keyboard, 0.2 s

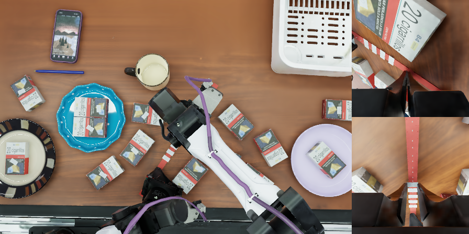R 4 819 23, 9 99 15, 82 1 -57, 19. L -66 828 -94, 29 85 44, -24 51 -83, 0. Camera 844, -2 100 8, 100 2 0

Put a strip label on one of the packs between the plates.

R> f1 x12
